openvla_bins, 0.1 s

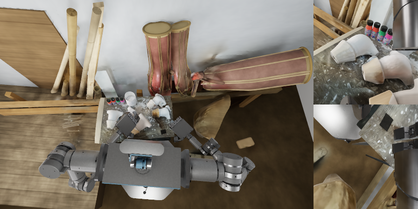R 159 238 1359, 5 39 92, -6 92 -38, 70, tips -106 -37 152, -140 -109 150, -119 -130 152, -51 -80 42, -35 -101 41. L -260 175 1344, -54 13 83, 6 -98 19, 144, tips -106 17 159, -186 170 127, -165 194 127, -47 84 40, -28 103 41. Camera 1450, 2 -38 -92

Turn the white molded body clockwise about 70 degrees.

128 128 128 128 128 128 109 128 128 128 128 128 128 128 128 128 128 128 128 128 128 128 127 128 129 128 127 129 219 128 128 128 128 128 128 128 128 128 128 128 128 128 128 128
